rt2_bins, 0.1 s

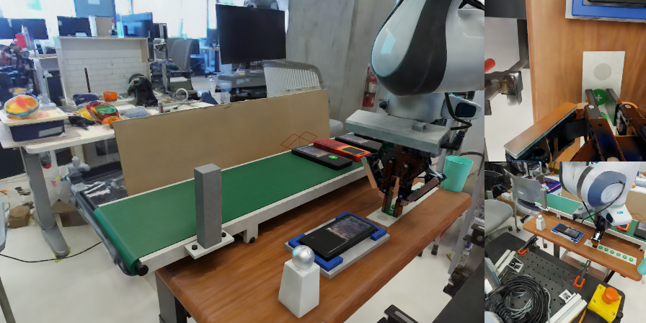R 492 -91 15, 0 0 -100, 100 9 0, 16. Camera 251 422 295, 75 -55 -37, -59 -81 2

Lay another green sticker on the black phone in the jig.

0 126 128 129 129 129 128 239
